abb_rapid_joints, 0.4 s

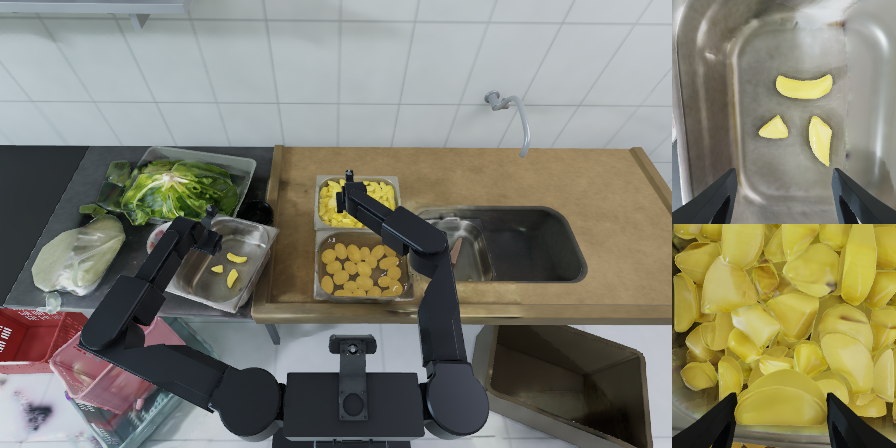R joints -89 2 99 -47 -102 -40 62, 655 -24 330, 31 3 -95, 8 -100 -1, 53. L joints 87 -68 -88 84 89 -3 -75, 483 428 358, 23 -8 -97, -33 -94 0, 59. Camera -106 44 1352, 56 -2 -83, -1 -100 1
T_ROB_R: MoveAbsJ [-89.2,1.7,98.7,-47.1,-101.5,-39.6,62.2], vmax, fine, tool0;
T_ROB_R: g_MoveTo 53.2;
T_ROB_L: MoveAbsJ [86.8,-67.8,-87.9,83.9,88.6,-2.9,-74.9], vmax, fine, tool0;
T_ROB_L: g_MoveTo 59.4;

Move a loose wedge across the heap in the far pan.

T_ROB_R: MoveAbsJ [-84.9,-7.1,98.3,-38.7,-99.5,-36.2,54.7], vmax, fine, tool0;
T_ROB_R: g_MoveTo 51.3;
T_ROB_L: g_MoveTo 59.6;
